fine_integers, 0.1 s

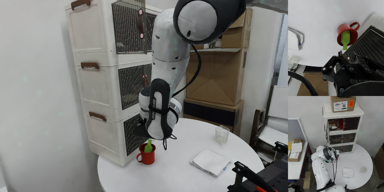R 664 131 141, 42 -23 -88, 63 77 10, 42. Camera -7 484 591, 86 -42 -28, -46 -89 -6
66450,13133,14065,9280,24768,-997,4179

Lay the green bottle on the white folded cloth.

67608,12790,11187,9607,24579,-1012,4214
